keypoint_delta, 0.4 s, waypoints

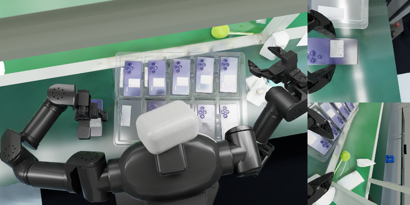R 413 1478 444, -45 58 68, 84 2 54, 92. L -263 1656 193, 0 99 -17, -100 0 1, 78. Camera 1700, 0 99 16, 100 0 0

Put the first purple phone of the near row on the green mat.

L496505499514499500486499501
